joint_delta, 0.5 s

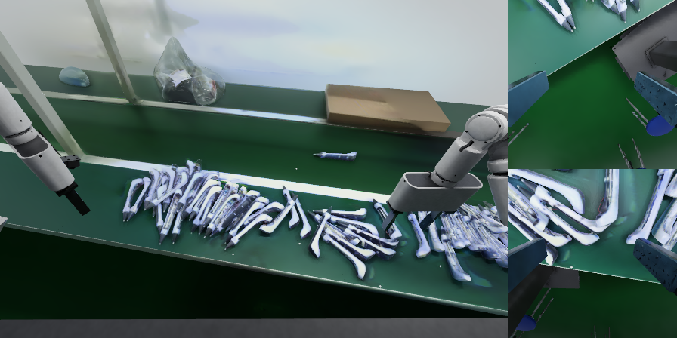R joints -50 58 78 -101 47 132 22, 398 -412 135, -3 1 -100, 2 -100 -1, 94. L joints -142 -65 123 -106 -64 131 -16, 411 430 237, -6 -3 -100, -63 -78 6, 94. Torso joints 170. Base. Camera 59 -1 709, 69 -1 -72, 0 -100 1

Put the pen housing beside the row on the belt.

B524501515
